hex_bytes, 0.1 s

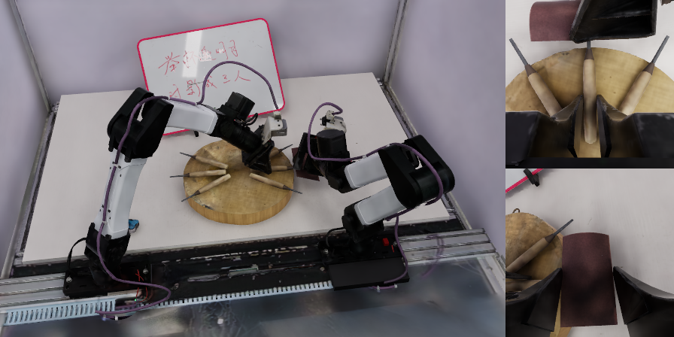R 150 969 1049, -21 39 90, 94 33 7, 66. L 44 977 1030, 77 64 4, 7 -1 -100, 15. Camera 1041, 0 69 72, 100 0 0

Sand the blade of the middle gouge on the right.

7FE7EC7847E77D381073F800800800800800800FFF
